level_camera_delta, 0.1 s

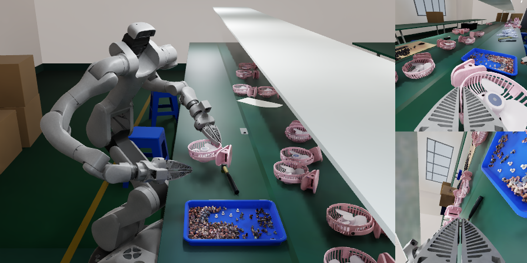R -37 699 1462, 84 20 51, -5 95 -30, 5. L 98 686 1732, 46 48 -75, -85 0 -53, 5. Base. Camera 847, 0 34 94, 100 0 0

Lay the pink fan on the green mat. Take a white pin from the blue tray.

R495497507506501499495 L481505482500501500495 B500500500
